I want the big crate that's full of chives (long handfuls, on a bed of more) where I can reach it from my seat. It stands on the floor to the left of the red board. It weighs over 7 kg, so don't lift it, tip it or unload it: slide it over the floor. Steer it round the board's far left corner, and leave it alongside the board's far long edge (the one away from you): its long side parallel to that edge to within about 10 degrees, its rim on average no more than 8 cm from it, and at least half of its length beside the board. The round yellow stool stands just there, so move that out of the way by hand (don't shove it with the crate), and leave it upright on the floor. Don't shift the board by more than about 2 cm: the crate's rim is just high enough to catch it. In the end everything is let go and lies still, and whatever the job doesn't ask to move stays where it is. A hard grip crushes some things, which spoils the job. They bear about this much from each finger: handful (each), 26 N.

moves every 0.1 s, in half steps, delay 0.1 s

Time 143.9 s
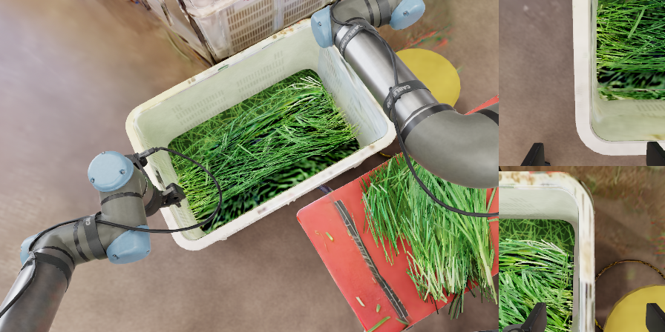C570 R537762435492599511588502547088 L413759313500600500589501545087

hold
hold
hold
hold
hold
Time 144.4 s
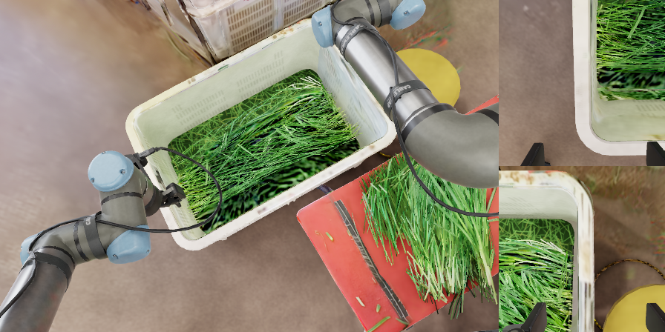C570 R538762435492599511588502547088 L413759313500600500589501545087

hold
hold
hold
hold
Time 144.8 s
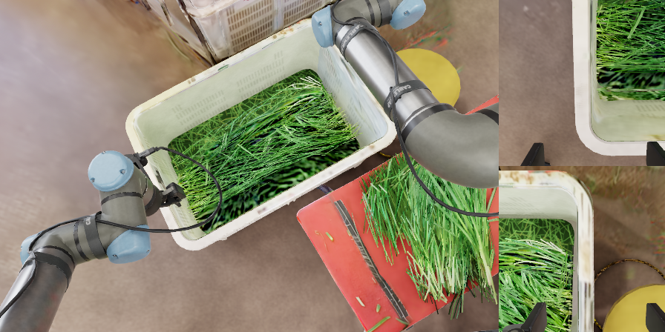C570 R538762435492599511588502547088 L413759313500600500589501545087

hold
hold
hold
hold
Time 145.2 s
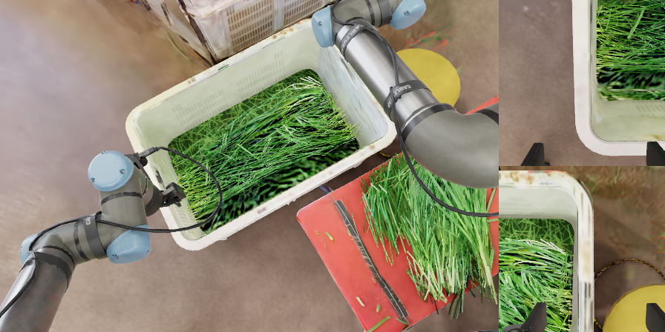C570 R538762435492599511588502547088 L413759313500600500589501545087

hold
hold
hold
hold
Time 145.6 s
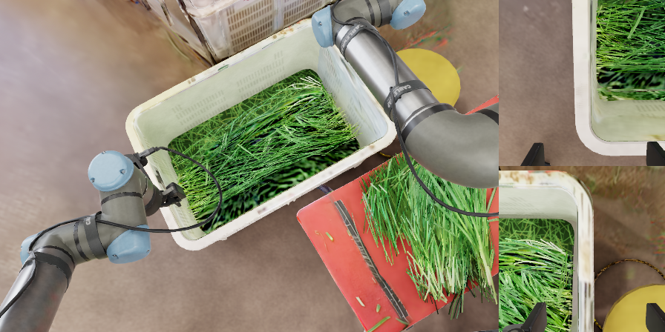C570 R538762435492599511588502547088 L413759313500600500589501545087

done
